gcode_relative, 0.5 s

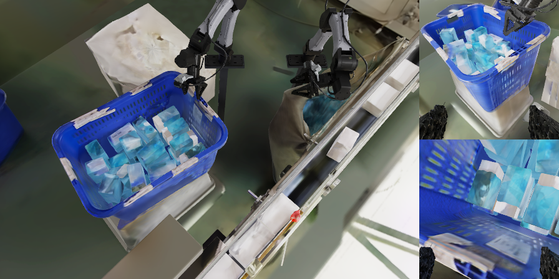R 285 -383 35, 58 -9 -81, -56 -76 -32, 81. L 365 43 202, 0 -94 -33, -98 6 -17, 64. Camera 1169 -313 1303, -46 1 -89, 1 100 0

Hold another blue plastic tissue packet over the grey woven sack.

T1 G91 G1 X8.2 Y-47.7 Z-35.0 A0.8 B7.6 C-7.4 S82.2
T2 G91 G1 X0.2 Y0.0 Z0.5 A0.0 B0.0 C0.0 S63.6
